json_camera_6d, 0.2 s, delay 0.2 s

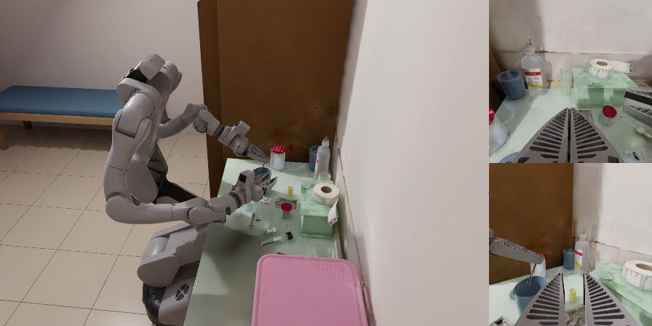R 111 62 1558, 62 -32 71, 78 34 -53, 35. L 100 -12 1666, 84 52 14, -18 52 -83, 1. Camera 1122, 0 -83 -56
{"right": {"position": [0.111, 0.062, 1.558], "rotation": [0.073, -0.883, -0.464, 0.777, 0.342, -0.528], "gripper": 0.035}, "left": {"position": [0.100, -0.012, 1.666], "rotation": [0.508, -0.677, -0.532, -0.181, 0.520, -0.835], "gripper": 0.001}}

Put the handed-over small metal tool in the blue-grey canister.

{"right": {"position": [0.136, 0.062, 1.588], "rotation": [0.155, -0.919, -0.362, 0.790, 0.335, -0.514], "gripper": 0.044}, "left": {"position": [0.097, 0.030, 1.701], "rotation": [0.586, -0.600, -0.545, -0.184, 0.557, -0.810], "gripper": 0.000}}
